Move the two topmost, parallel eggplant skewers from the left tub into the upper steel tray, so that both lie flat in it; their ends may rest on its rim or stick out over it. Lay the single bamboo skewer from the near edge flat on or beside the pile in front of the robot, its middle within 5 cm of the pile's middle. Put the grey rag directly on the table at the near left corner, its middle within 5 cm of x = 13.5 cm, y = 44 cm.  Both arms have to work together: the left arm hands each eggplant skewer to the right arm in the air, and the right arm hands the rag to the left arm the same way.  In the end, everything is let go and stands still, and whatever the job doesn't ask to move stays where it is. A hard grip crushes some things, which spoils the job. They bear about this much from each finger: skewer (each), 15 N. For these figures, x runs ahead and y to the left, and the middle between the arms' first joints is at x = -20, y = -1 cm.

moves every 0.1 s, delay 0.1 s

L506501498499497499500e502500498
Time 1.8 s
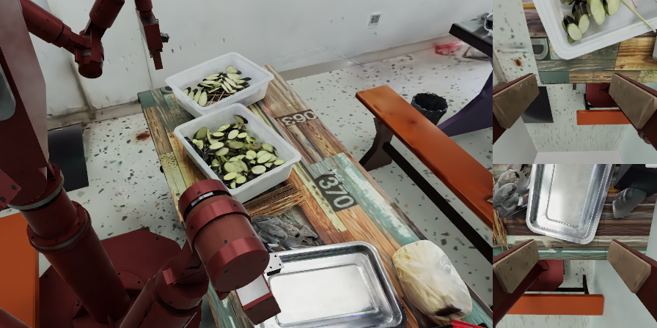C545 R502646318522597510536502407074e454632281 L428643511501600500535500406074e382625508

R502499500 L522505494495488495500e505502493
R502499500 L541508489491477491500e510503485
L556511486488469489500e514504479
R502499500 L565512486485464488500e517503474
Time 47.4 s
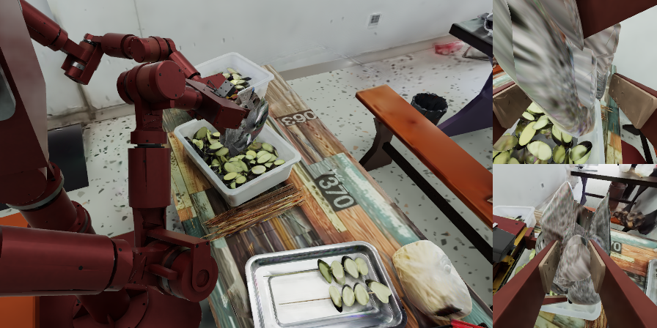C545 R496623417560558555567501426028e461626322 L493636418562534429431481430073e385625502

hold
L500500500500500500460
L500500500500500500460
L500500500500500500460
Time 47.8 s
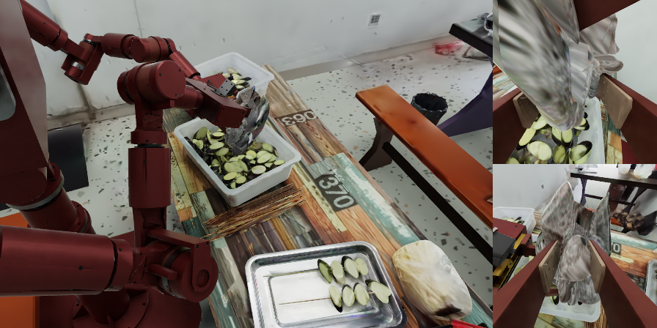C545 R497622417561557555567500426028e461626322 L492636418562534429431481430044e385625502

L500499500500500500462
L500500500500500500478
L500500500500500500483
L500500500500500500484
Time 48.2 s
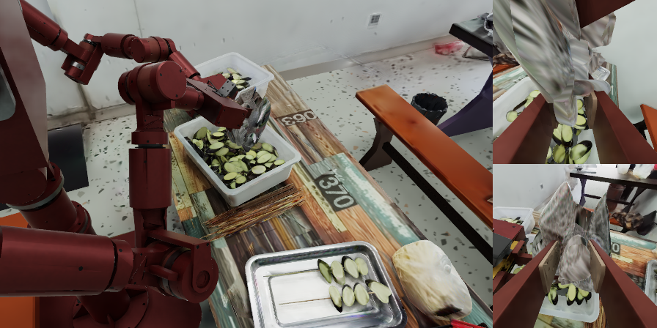C545 R498622417561557555566500425028e461626322 L492636418562534430431481430017e384625502

L500500500500500500483
hold
hold
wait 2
R500500500500500500514
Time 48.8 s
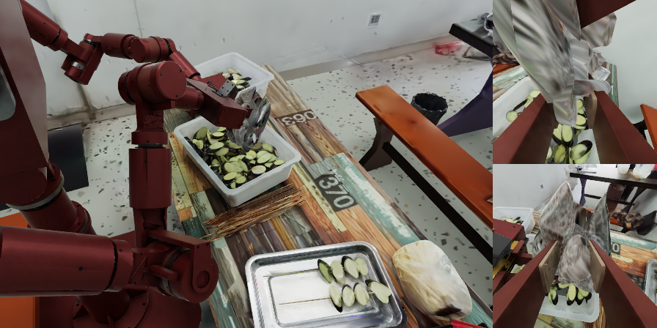C545 R498622417561557555566500425028e461626322 L492637418562534430431481430017e384625502

R500500500500500500511
hold
hold
hold
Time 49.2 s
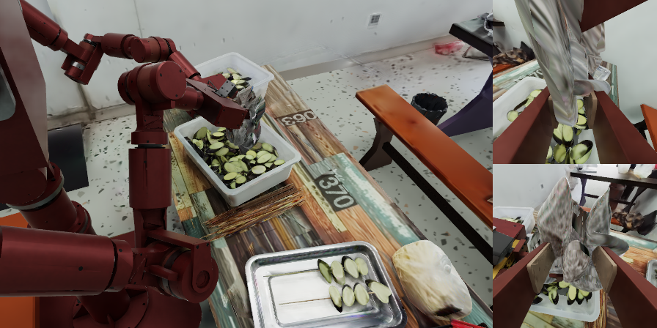C545 R497623417561557555567500425039e461626322 L493637418562534430431481430017e384625502

hold
hold
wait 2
R496486491
R491472482
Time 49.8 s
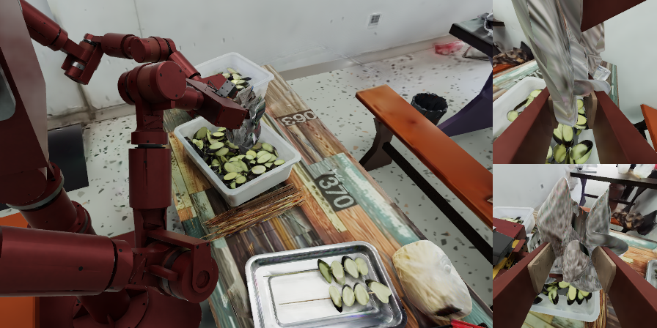C545 R497622416561557555567500425038e462626323 L493637418562534430431481430017e384625502

R490467480
R490467480
R492468486500500500489
R493469492500500500489
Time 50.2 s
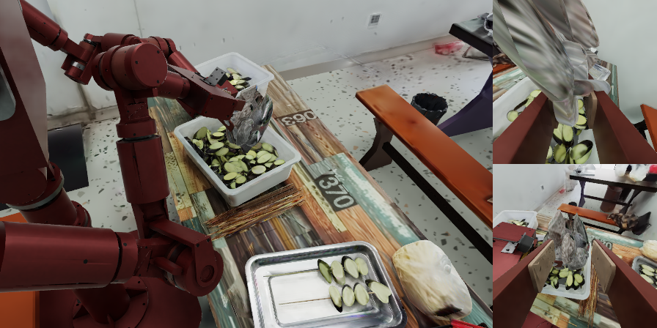C545 R493609408561558554567500425035e464623326 L493637418562534430431481430017e384625502

R496482497e497494515
R499494500e494500506
hold
hold
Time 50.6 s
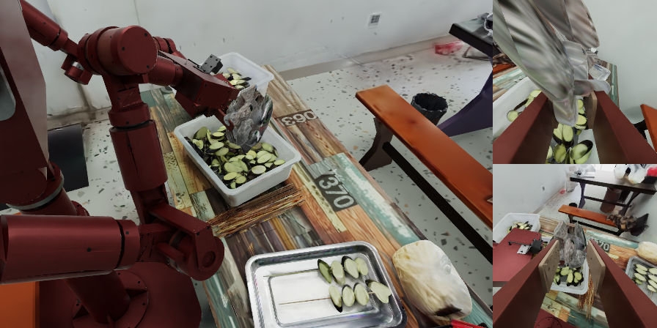C545 R491603407560558555567500426028e464620331 L493637418562534430431481430017e384625502

hold
L500500503e499500500
L501499510502499500490e498501501
L501499519503499501490e496501502
L500498529504499501490e493502503
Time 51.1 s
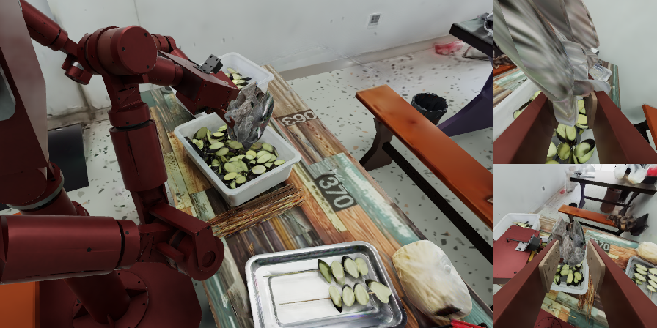C545 R491603407561558555567500426028e464620331 L493635421563535431432482429017e384625502

L498498538505498501490e490503504
L496499545506498501490e488503505
L492499552506499502490e487504505
L486498557506500502490e486504505
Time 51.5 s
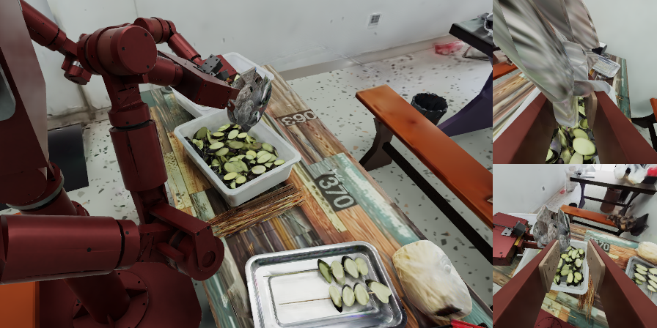C545 R491603407561558555567500426028e464620331 L493635439564541435434487426017e380626504

L479498560507501502490e484504505
L473499562507501502490e482505505
L466499563507502502490e481505505
L459500562507503502490e481505504
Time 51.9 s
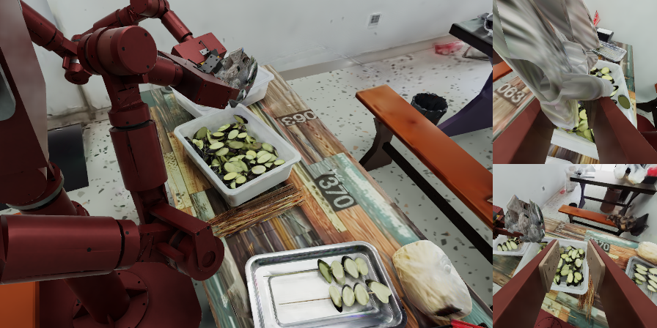C545 R491603407561558555567500426028e464620331 L483634465562550439433494426017e373628506

L453500559506503501490e480505502
L448500556506504500490e480505501
L443501552506505500490e481505501
L440502546506505500490e482504501
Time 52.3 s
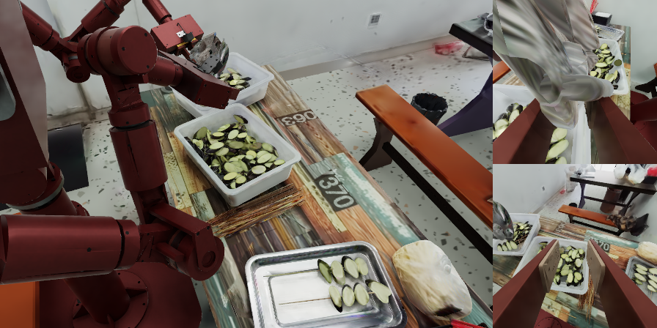C545 R491603407561558555567500426028e464620331 L463634490558556441429500430017e365630507

L439503540505505500490e483504500
L439503534505506500490e484503500
L441502528505506500490e486503500
L445502523504505499490e487503499
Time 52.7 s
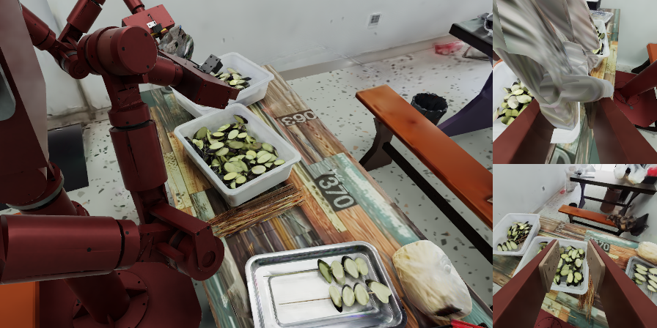C545 R491603407561558555567500426028e464620331 L437635506554561441423506436017e358632507

L450503518503504499490e489503498
L457503513503504499490e491502498
L465502509503504499490e493501499
L475502506502503500490e495501499
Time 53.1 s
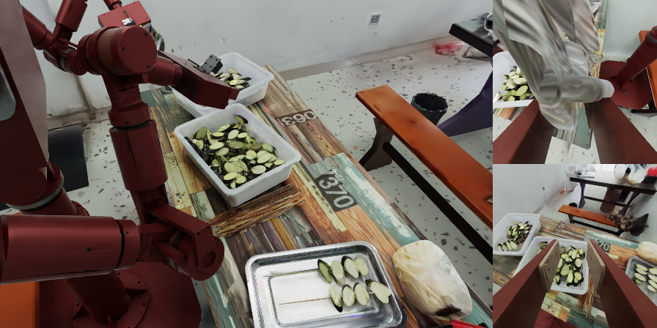C545 R491603407561558555567500426028e464620331 L418636514551563441419511442017e354633507

L486501503e497501499
L494501501e498500499
hold
hold
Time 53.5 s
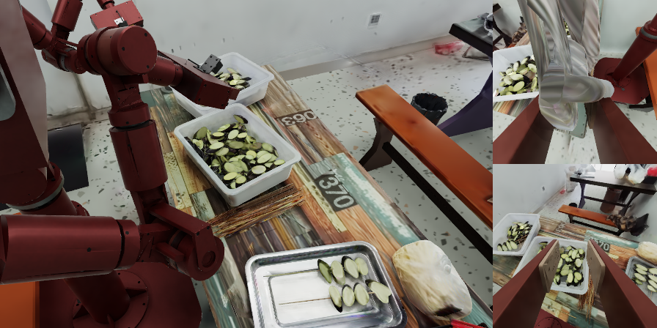C545 R491603407561558555567500426028e464620331 L412636515550563441418511443017e353633507

hold
hold
L501504500502499500490e498501498
L502514502506498502490e492502493
L503527505510497504490e485504489
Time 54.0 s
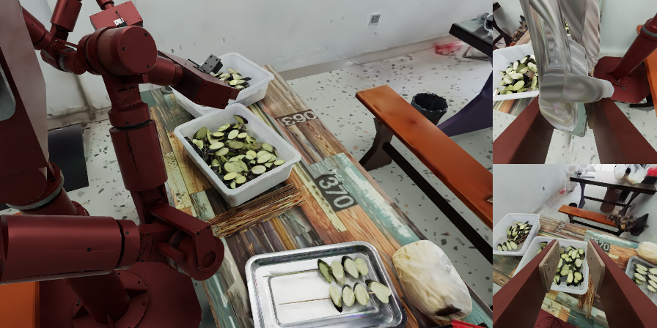C545 R491603407561558555567500426028e464620331 L412638515550565443419512443017e351633506

L502536507515496505490e479505484
L499540509520497505490e475505479
L496539510523499505490e474504478
L494533510522500504490e474502478
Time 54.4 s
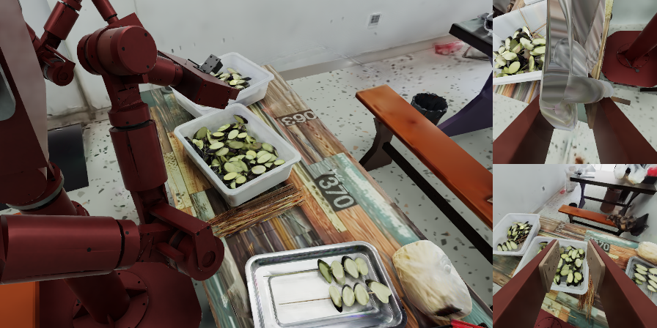C545 R491603407561558555567500426028e464620331 L413653519547580464420522444017e343635499

L494525509520502502490e477501480
L495517507517503501490e481500484
L497510503510502501490e488499490
L499504501504501501490e496500497
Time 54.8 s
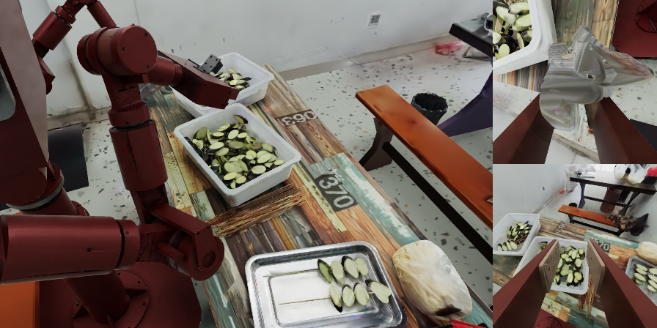C545 R491603407561558555567500426028e464620331 L411662523545588485418534454017e335635492

hold
hold
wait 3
L502504501507499497490
L505509501514498495490
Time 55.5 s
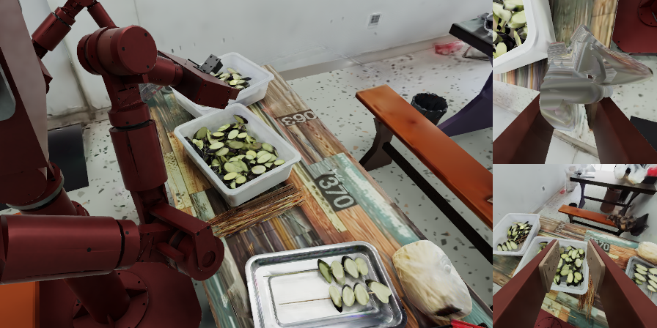C545 R491603407561558555567500426028e464620331 L411663523545589489418536456017e333635490

L504512500516497495490
L504512501516497495490
L504513501509498497490
L504514501
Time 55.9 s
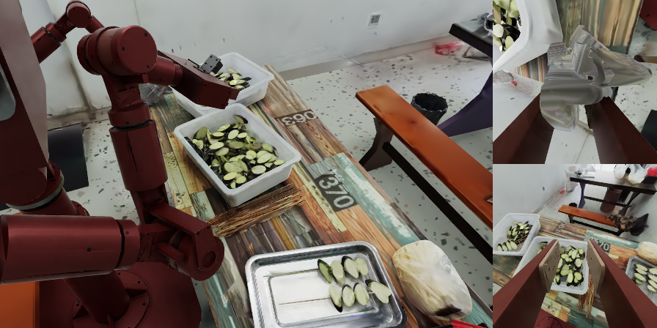C545 R491603407561558555567500426028e464620331 L414667524551585510423551462017e327635476

L505513501501500500490
L506513502
L506513502502500500490
L505512502
